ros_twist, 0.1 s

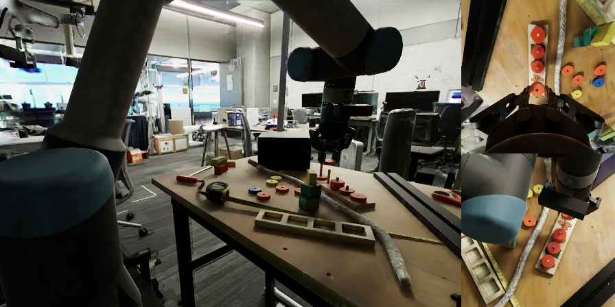R 632 21 91, 5 10 -99, -89 46 0, 33. Camera -1 -319 250, 61 76 -21, 78 -63 -2

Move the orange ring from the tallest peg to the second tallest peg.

twist: {linear: {x: 0.000, y: 0.000, z: 0.000}, angular: {x: 0.00, y: 0.00, z: 0.00}}
gripper: {position: 0.000}
